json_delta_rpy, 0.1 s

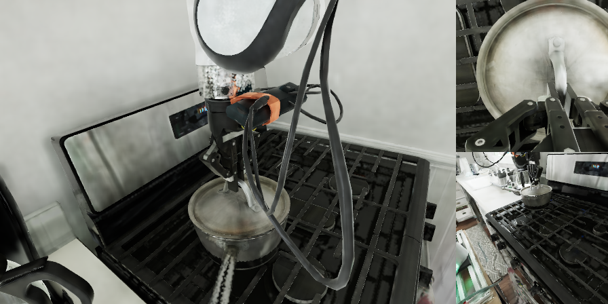R 544 29 178, -4 0 -100, 15 99 -1, 13. Camera 306 352 453, 55 -70 -46, -81 -59 -7

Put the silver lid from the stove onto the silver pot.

{"arm": {"rotation": {"roll": 0.2, "pitch": 0.0, "yaw": 0.0}, "grip": 0.00}}
